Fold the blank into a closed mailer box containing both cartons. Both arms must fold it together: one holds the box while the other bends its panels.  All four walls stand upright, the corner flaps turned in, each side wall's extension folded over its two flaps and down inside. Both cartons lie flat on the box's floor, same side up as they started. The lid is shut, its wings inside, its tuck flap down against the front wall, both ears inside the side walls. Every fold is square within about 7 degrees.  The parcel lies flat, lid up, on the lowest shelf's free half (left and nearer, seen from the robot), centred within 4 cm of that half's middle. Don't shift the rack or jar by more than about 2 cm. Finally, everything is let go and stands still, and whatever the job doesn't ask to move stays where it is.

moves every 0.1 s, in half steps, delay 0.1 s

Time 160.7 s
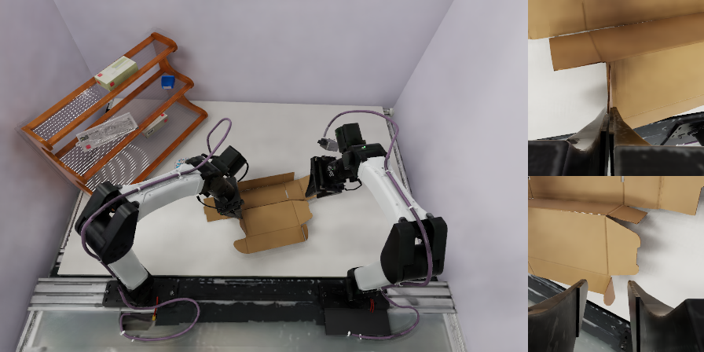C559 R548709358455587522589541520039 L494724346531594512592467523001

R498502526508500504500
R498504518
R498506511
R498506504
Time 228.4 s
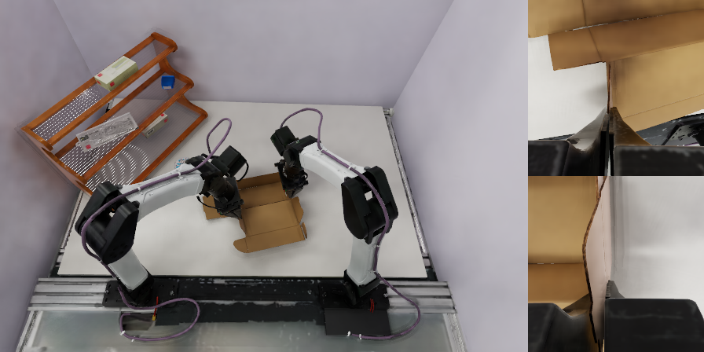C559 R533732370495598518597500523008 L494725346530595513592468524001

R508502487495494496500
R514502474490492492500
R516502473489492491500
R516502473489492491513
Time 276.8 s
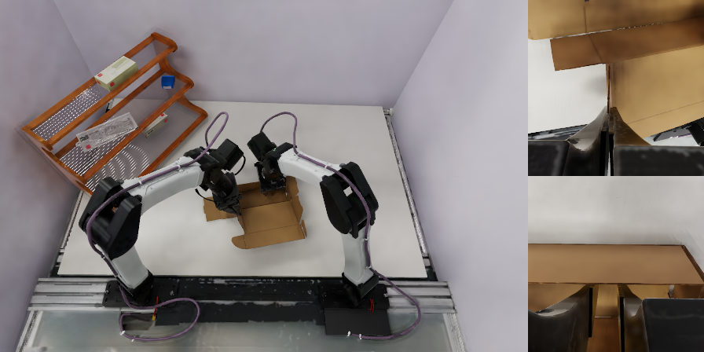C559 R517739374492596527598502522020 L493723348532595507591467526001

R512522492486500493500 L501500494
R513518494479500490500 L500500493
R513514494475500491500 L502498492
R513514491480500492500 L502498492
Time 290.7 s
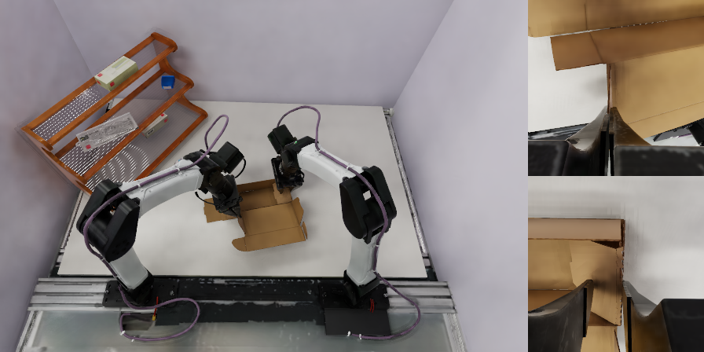C559 R530732373493597524598501522029 L494723346532594507591467526001

R503504493
R503504493
R501504494
R502504496
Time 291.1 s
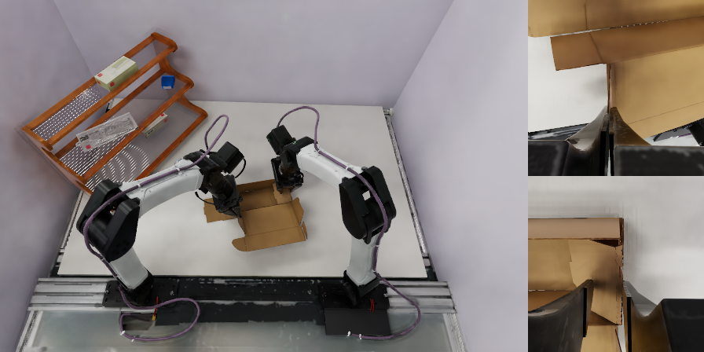C559 R530732373495597525598500521029 L494723346532594507591467526001

R502504496
R502504496
R501504497
R501504497
R501504497
R501504497
R501502497
R501504497
R501502497
R501502497
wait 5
R503508501
R504514502
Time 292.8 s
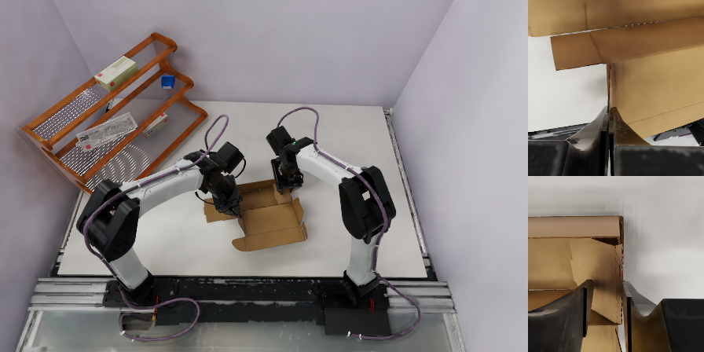C559 R530732372495597524598499520029 L494723346532594507591467526001

R504514502
R502514506501500502494
R499512513504500502494
R498512516
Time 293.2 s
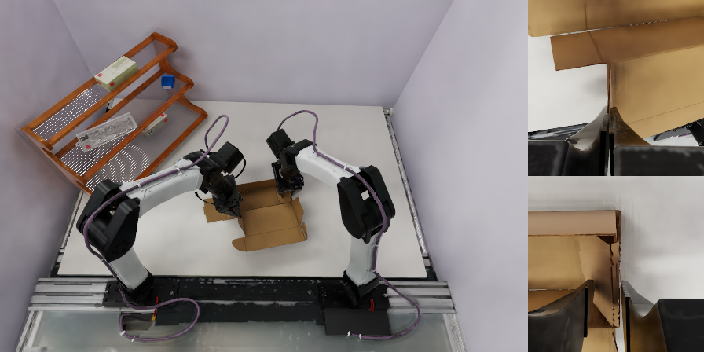C559 R532735371497598522598498520025 L494723346532594507591467526001

R501508516505500504492
R501504516505500504492
R501500516505500504488
R497500517504498507493
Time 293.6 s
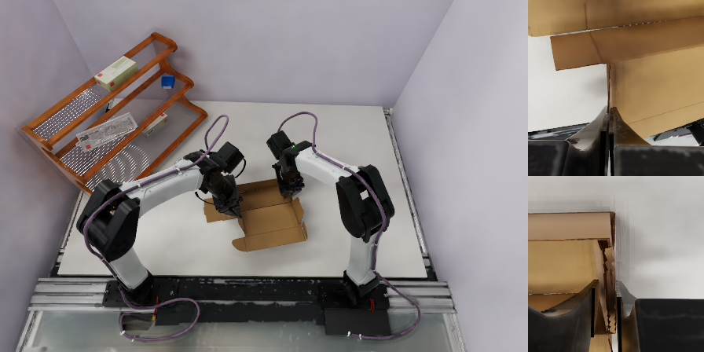C559 R533736371499598522598496520016 L494723346532594507591467526001

R497500517504498507486
R494498516504498509491
R493498514504500509493
R490498514504500509494
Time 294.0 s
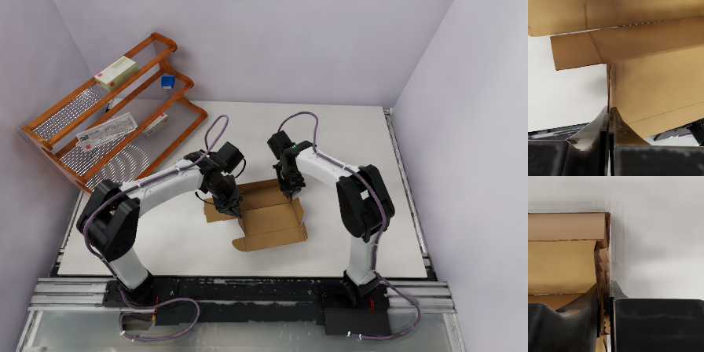C559 R534736371500598522598495522008 L494723346532594507591467526001

R490498514504500509494
R490498514504500509494
R490498514504500509494
R490498514506500508494
R490498514506500508494
R490498514506502506494
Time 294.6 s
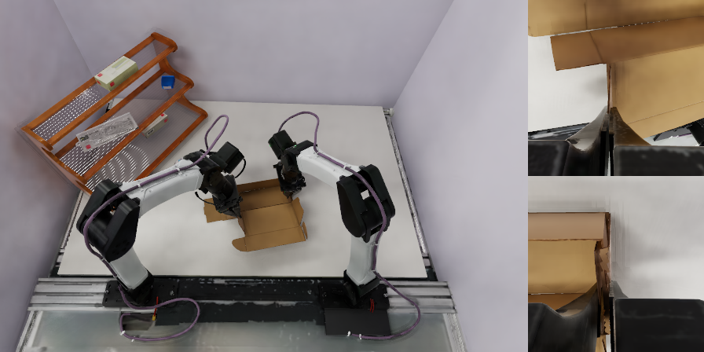C559 R534737371498598521598497522007 L494723346532594507591467526001

R490498514506502506494
R492498513506502506494
R492498513506502506494
R492498513506502506494
R491498511505502504494
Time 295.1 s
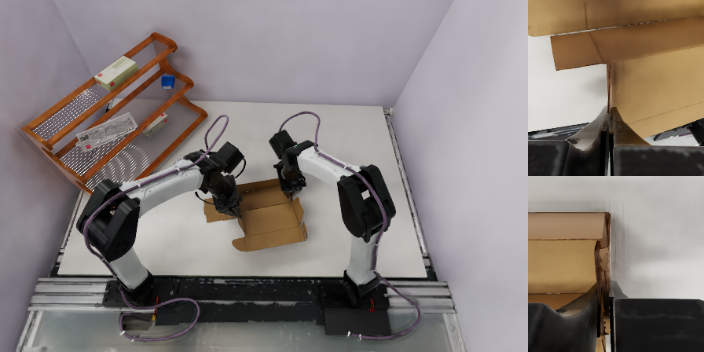C559 R534737371498598521598498522007 L494723346532594507591467526001

R491498511505502504494
R491498511505502504494
R491498511505502504494 L500500500499502513500
R491498511505502504494 L503500501495504525500
R491498511505502504494 L504500502494506535500
R491498511505500504494 L504500502495506539500
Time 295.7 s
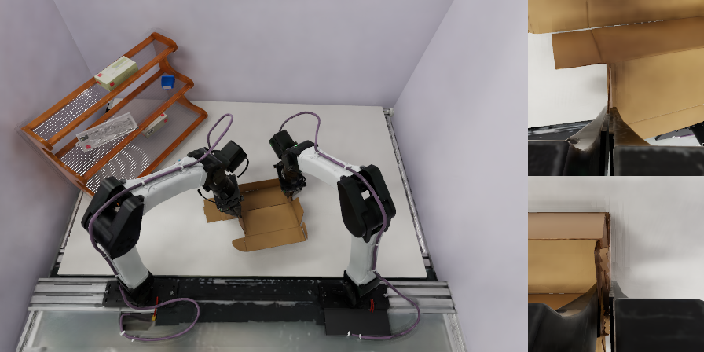C559 R534737371497598521598498522007 L494723346527596504593473526001

R491498511505502504494 L501502502499504527514
R491498511505502504494 L498502501501502516511
R491498511505502504494 L495500503503500508509
R499498506 L498482511508498502500
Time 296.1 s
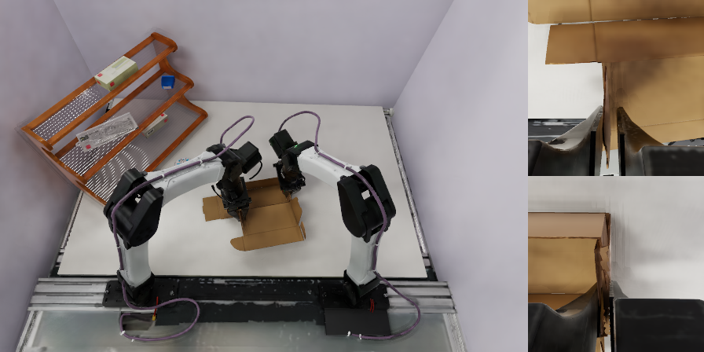C559 R532736373495597524598500522008 L495726344513599497597488523012

R508500494 L500476514511498498500
R516502487494500492494 L504476517512498497500
R516502485494498492494 L507476517511498495510
R516502485494498492494 L507476514511498495510
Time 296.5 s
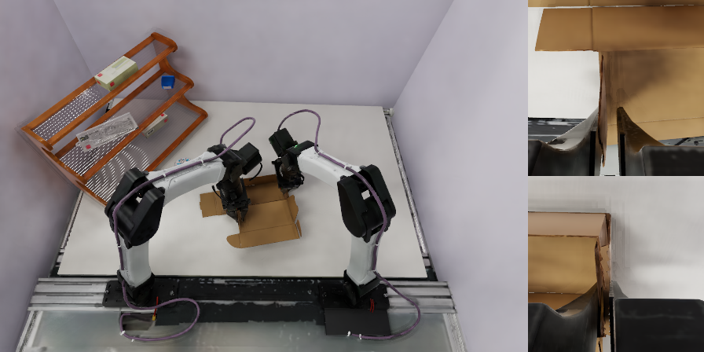C559 R530736374492596526598503521007 L494726344510599497597490523013

R516502485494498492494 L508476512508498494508
R514502486494498492494 L506480508506498494500
R512500489496500493494 L505486504
R508500494 L501496502
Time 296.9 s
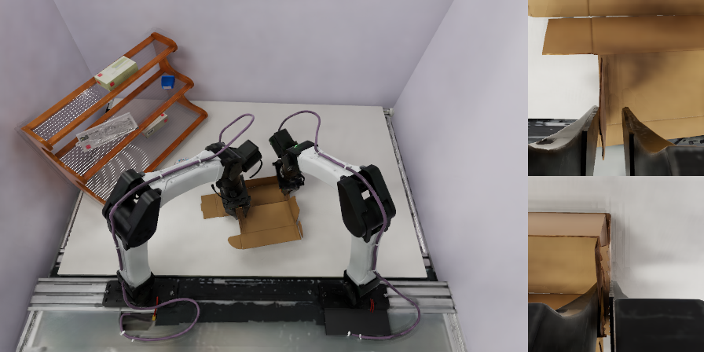C559 R531736373494597524598501521007 L495723346512599501596488524022

R504500499 L499492496512498504500
L498482494527496508500
L496470491539494512500
L495470489546494515500
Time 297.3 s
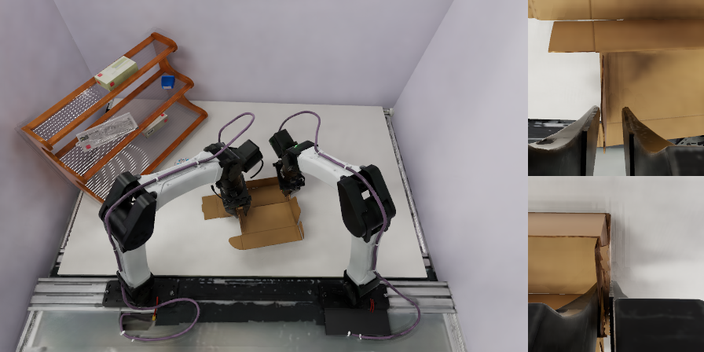C559 R532737372495597523598500521007 L495720345511599508596487523022

L497490499533492514500
L501510512520490513500
L498524516509492511500
L504526517504494507500
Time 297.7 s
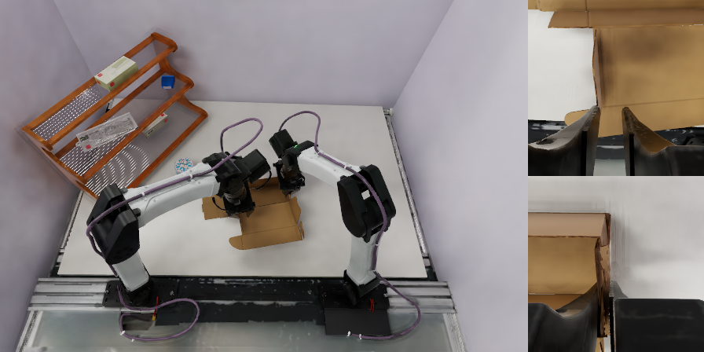C559 R532737372495597523598500520007 L496715343508597524597486522022

L512526514502496506500
L513526513
L516524513
L519522514
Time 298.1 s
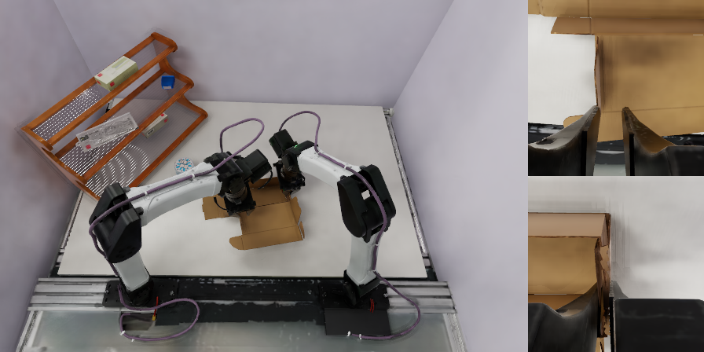C559 R532737372496597523598500520007 L497715344506596526596487524022

L518520512
L513522508
L506522506
L503522505
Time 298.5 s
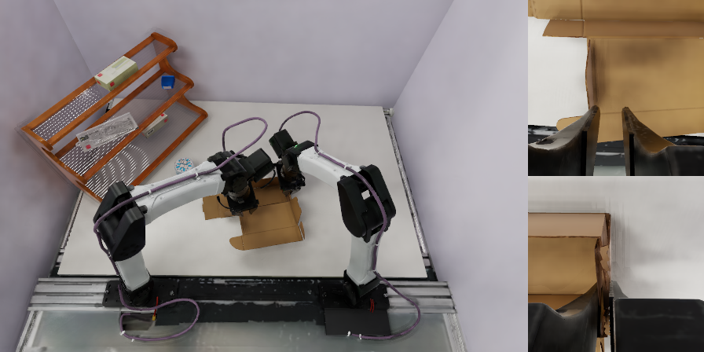C559 R532737372496597523598499520007 L499715345507596526596487525022

L503522505
L503522505
L503520505
L503512505
L503504505
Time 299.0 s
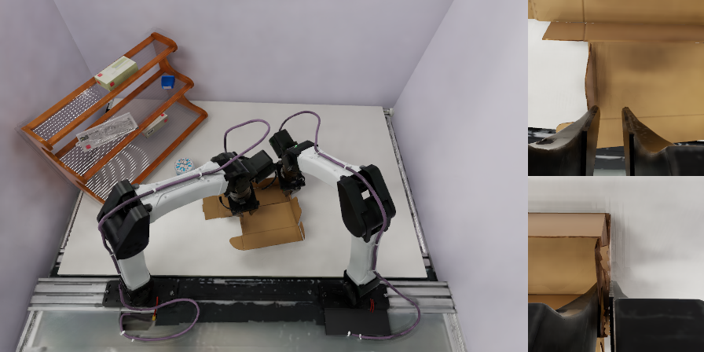C559 R533737372496597523598499520007 L499718345504597525596489525022

hold
hold
hold
hold
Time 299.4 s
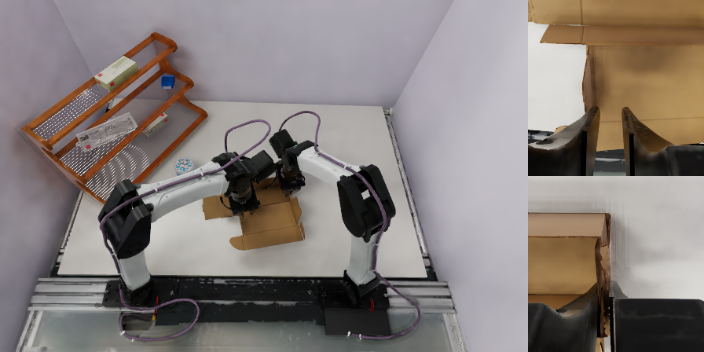C559 R533737372496597523598499520007 L499718346504596526596489525022

L497488499
L496478501
L494468502500500500506
L488462501498500501506
L473474496504502509505
L461484492510504515500
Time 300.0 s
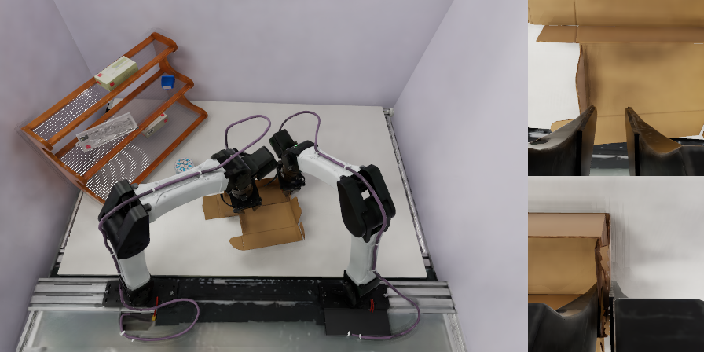C559 R533737372496597523598499521007 L500714347506596528596487525027

L452492489516504521500
L446492490522504522500
L452492489517504518500
L461492492511504512500
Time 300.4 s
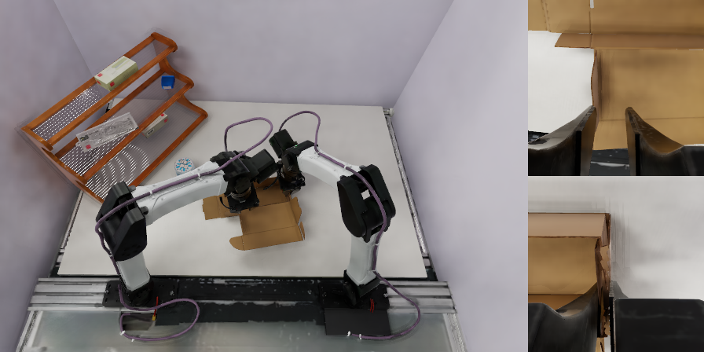C559 R533737372496597523598499521007 L497714347500594534597492523028

L472494497506502508500
L475496495503502508500
L477510491502502506500
L480522487499502506500
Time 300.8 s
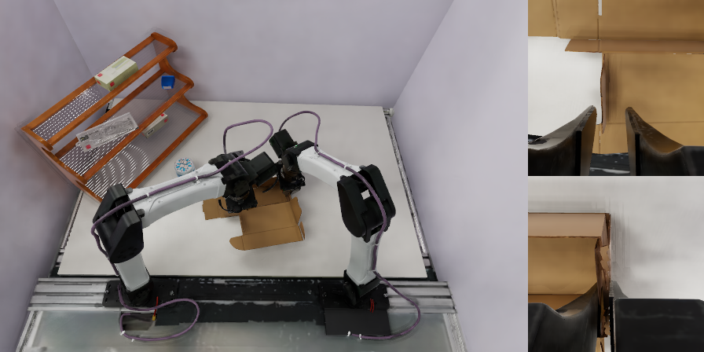C559 R533737372496597523598499521007 L495713347497593538597494523028

L486532486
L496532491
L504522495
L505518497
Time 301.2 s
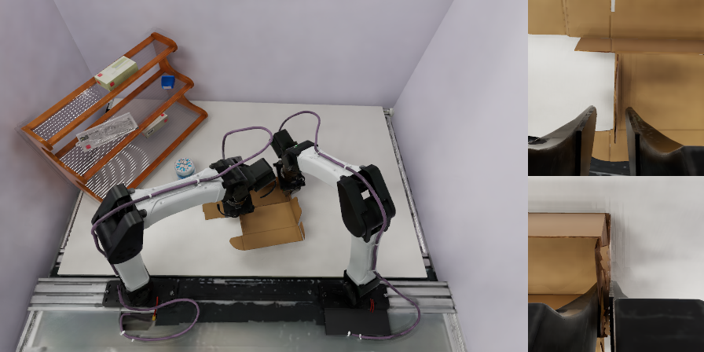C559 R533737372496597523598499521007 L493718345494593536597497522028

L503516498
L502520496
L499520496
L501514497502500499491
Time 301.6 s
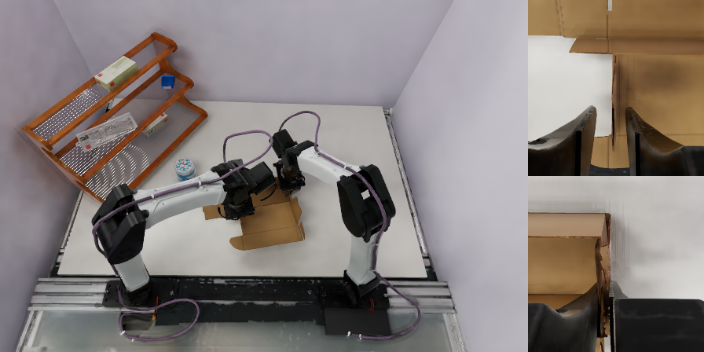C559 R533737372496597523598499521007 L493720345495593537598496522028

L499508498502500499491
L498506497502500499493
L496504498
L496504498
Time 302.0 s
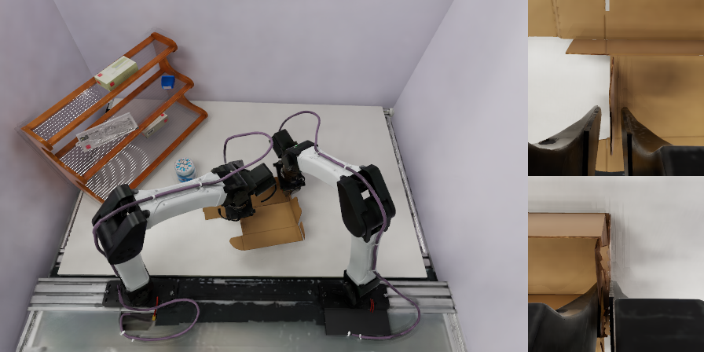C559 R533737372496597523598499521007 L494721345496593537598496521020

L496502498
L496500498500500500490
L499498498500500500490
L500496500502500499493
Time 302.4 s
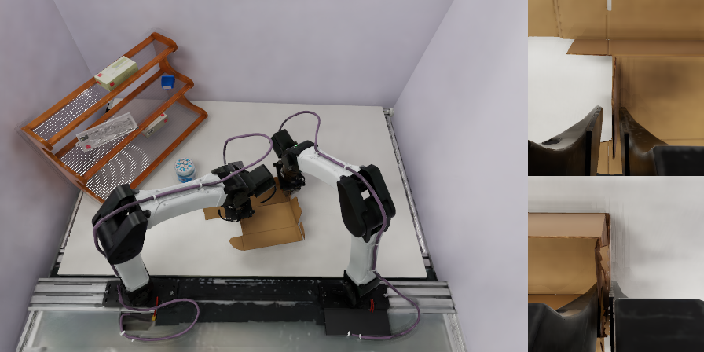C559 R533737372496597523598499521007 L494722345496593537598496521013

L500496500
hold
hold
L500500500500500500491
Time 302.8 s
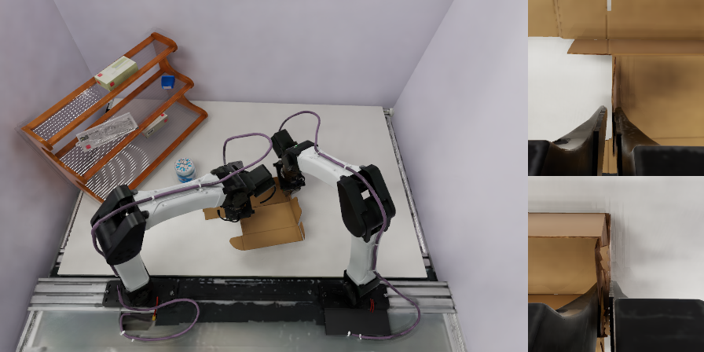C559 R533737372496597523598499521007 L493722345496593538598495521009

L500502500498500501491
hold
L496502498
L496502498
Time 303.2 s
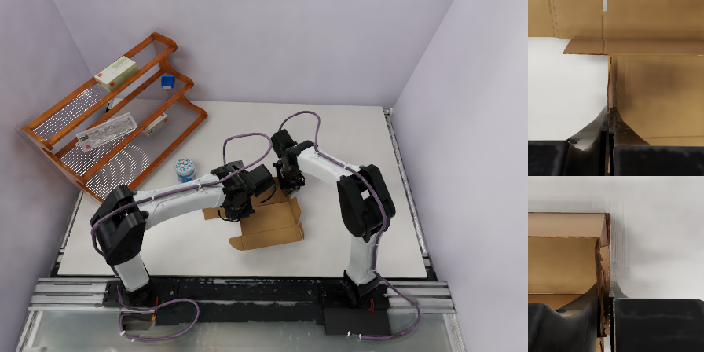C559 R532737372495597523598500521007 L494722345497592538598495521001

L496502498
L499502498498502511500
L501502497496502519500
L506502501493504526500
L504504499494504530500
L502504499492504532500
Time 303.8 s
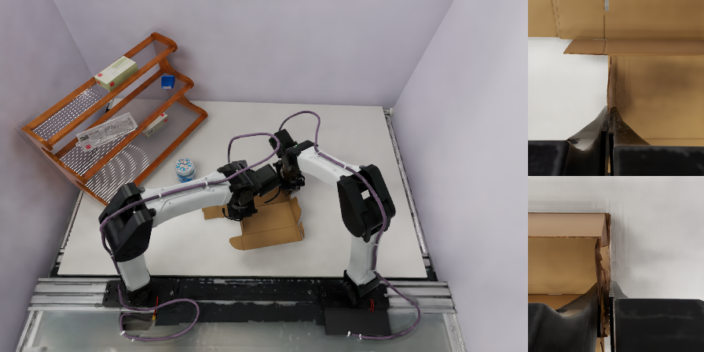C559 R532737372495597523598500521007 L495721345490592537598502520001

L502502499494504530500
L499502498494504523500
L496502498497502517500
L496502498498500508500
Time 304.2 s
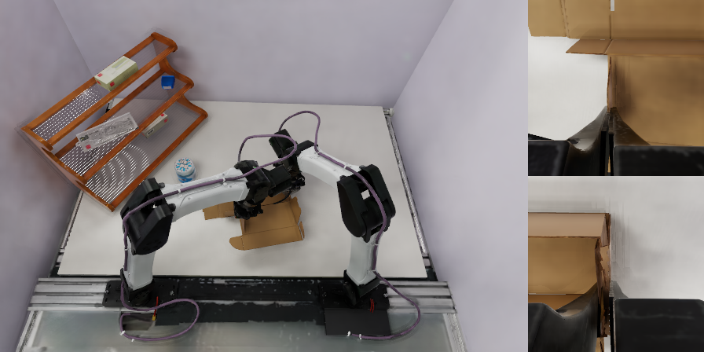C559 R532737372495597523598500521007 L496722345480592535597514518001

L497502499499500506500
L497504499499500506500
L497504499499500506500
L497504499
L496502498
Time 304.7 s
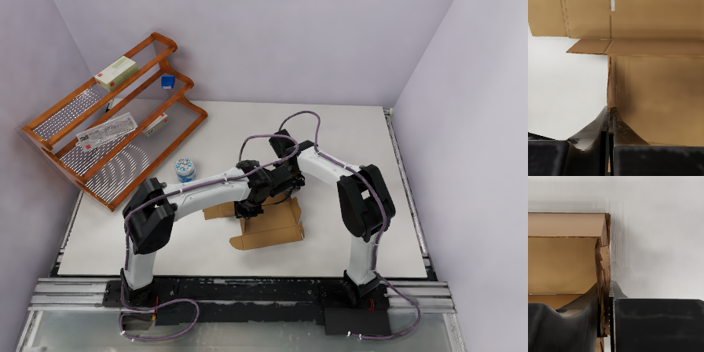C559 R532737372495597523598500521007 L496722345479592534597516518001

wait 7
L497502499
L496502498
L496502498499500503514
L496502498499500503511
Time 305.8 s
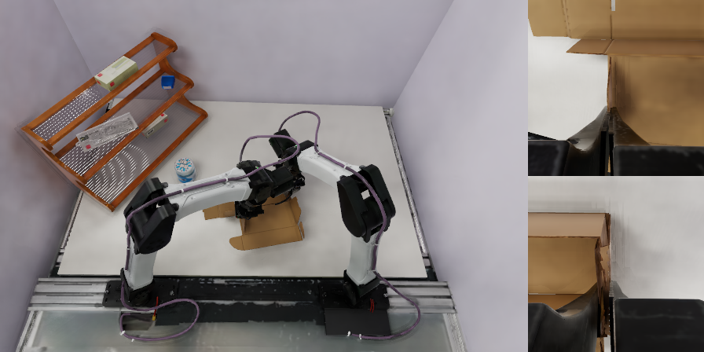C559 R532737372495597523598500521007 L496722345478591534597517518001

L497500499501500502509
L508500504
L512498507503500493500
L512500507503500493500
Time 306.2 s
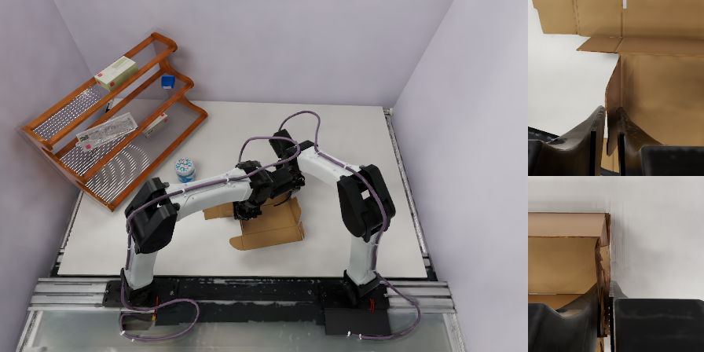C559 R532737372495597523598500521007 L494722344475591533596520518012

L513500506503500493510
L511500505503500493510
L507498503501500494508
L503498501
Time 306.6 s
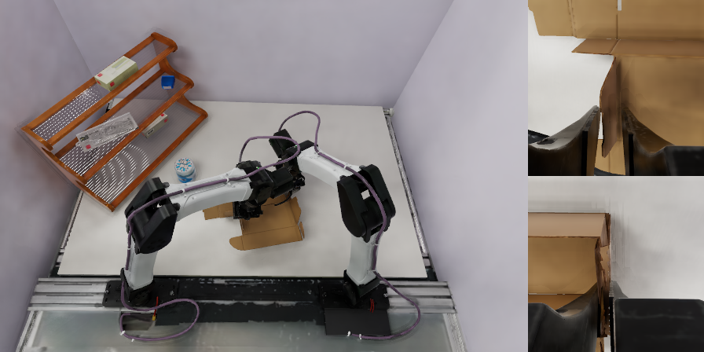C559 R532737372495597523598500521007 L495722345476591534597519518021

hold
hold
L498484497
L499470498
L502456499
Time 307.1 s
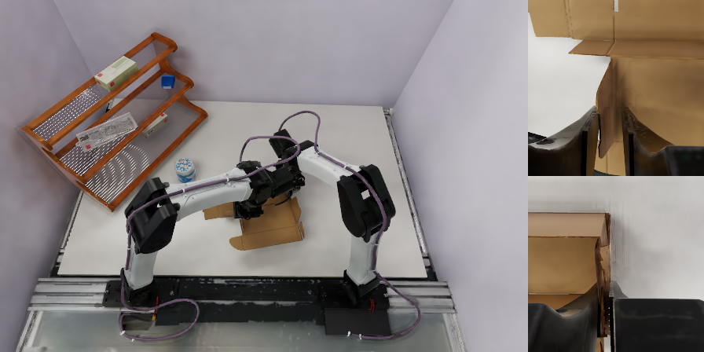C559 R532737372495597523598500521007 L495722345477591534597518518021

L506442501
L504438499
L501440497
L494460494
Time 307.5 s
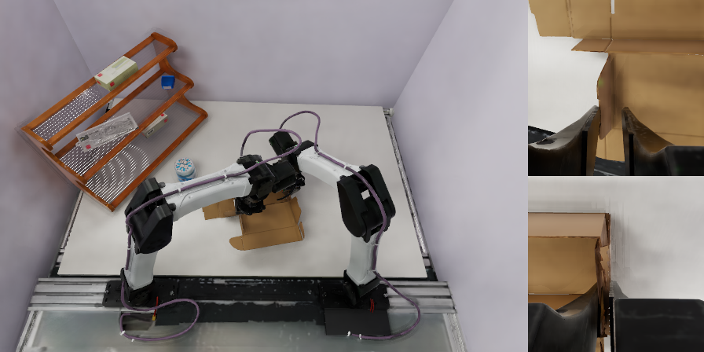C559 R532737372495597523598500521007 L497715346479591536597516518021

L493476493
L472492483500500493500
L456498477506498479500
L442498471508496466500
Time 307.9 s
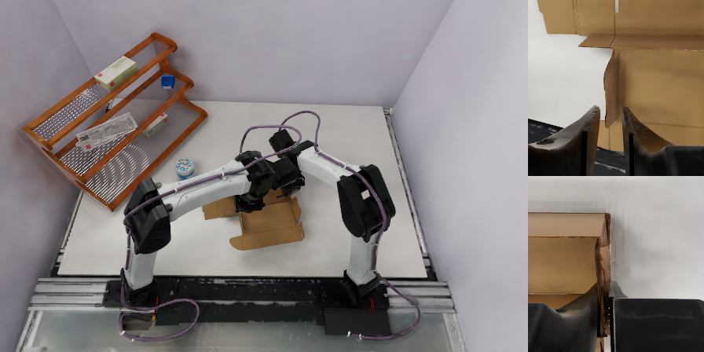C559 R532737372495597523598500521007 L495713345478591535597516518021

L453488476514496452500
L476492497515496447500
L489508505515496450500
L507526514511500455493
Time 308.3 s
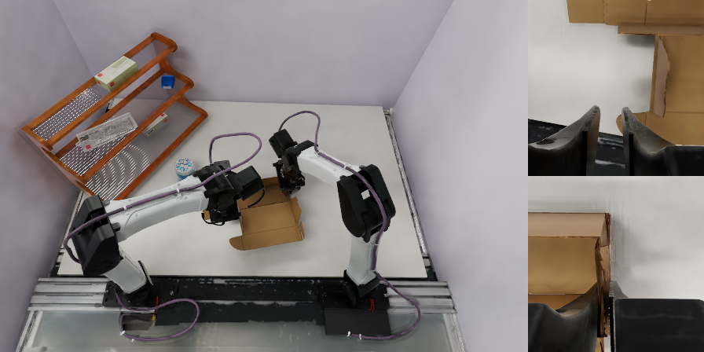C559 R532737372495597523598500521007 L482713339492591540598498522021

L519534521510504457493
L530532528508506458489
L534526530510508460494
L536516529510508465500
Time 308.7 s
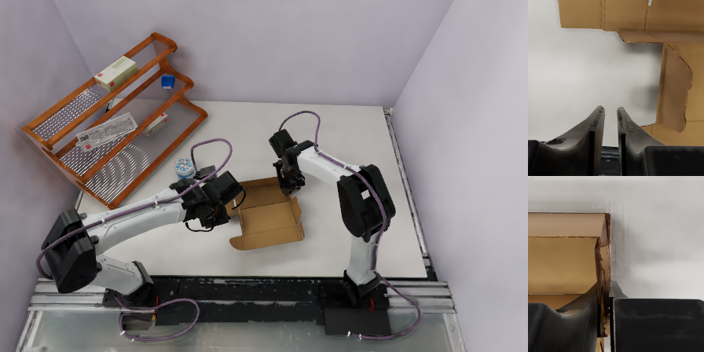C559 R532737372495597523598500521007 L480720340506590543595482524011

L534504523508508473500
L533500521508508476500
L528500520507508478500
L521506517506506479500
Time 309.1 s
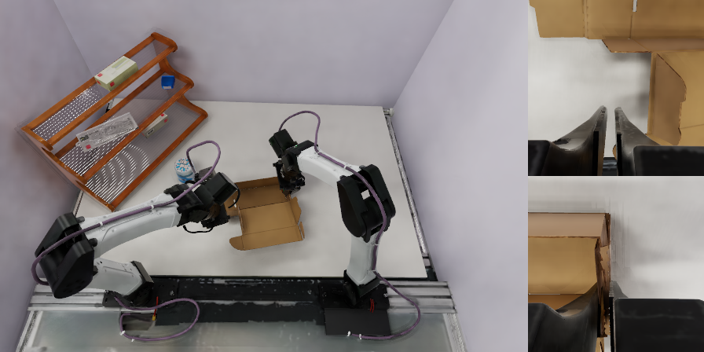C559 R532737372495597523598500521007 L482723342516588545593472523009

L518506517506506479500
L521504517507506478500
L520500516507506481500
L520494516506506484500
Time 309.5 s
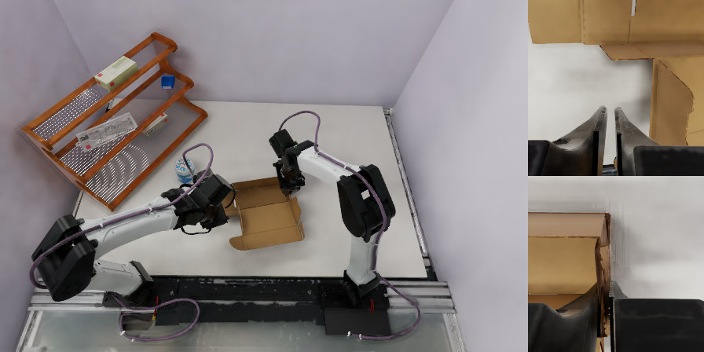C559 R532737372495597523598500521007 L482726343520586546591466523009

L520488513506506487500
L518488512505506489500
L513490508504506492500
L513492508503506493500
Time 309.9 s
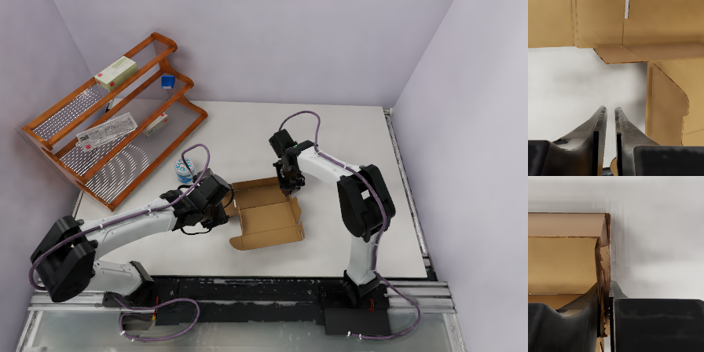C559 R532737372495597523598500521007 L483726344523585547590463522009

L509492506501506494500
L508494504
L504496502
L503498501
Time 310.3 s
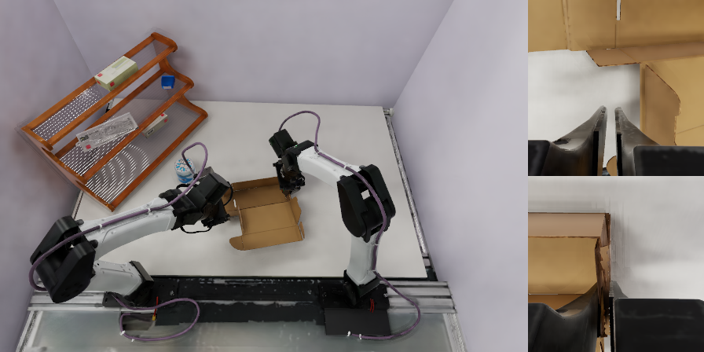C559 R532737372495597523598500521007 L484725345526584547590461520009

hold
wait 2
L501512504
L503524508
L504536509
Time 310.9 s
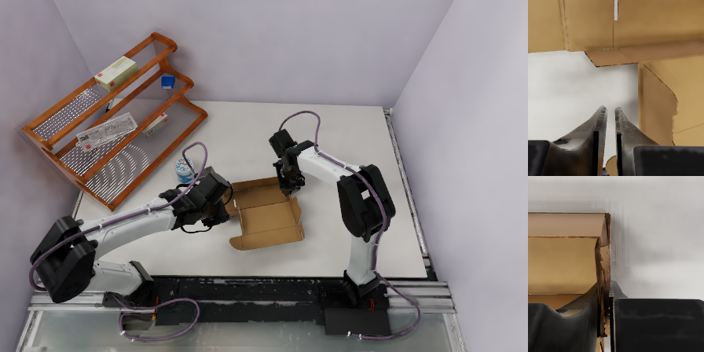C559 R532737372495597523598500521007 L484725345527583548589460519009

L501548509
L501554509
L504552509
L504538507
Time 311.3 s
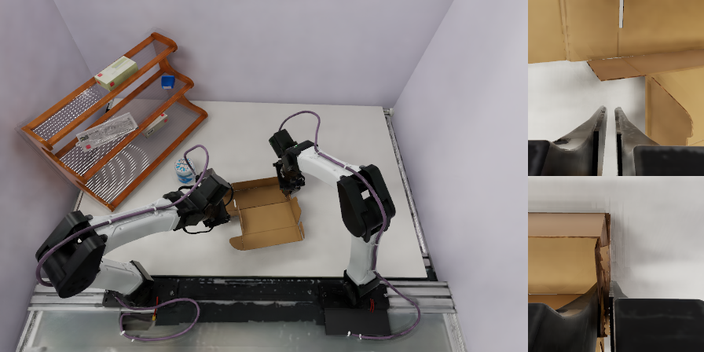C559 R532737372495597523598500521007 L485730346527584548589460520009

L502524503
L500512507
L497508514
L494510516
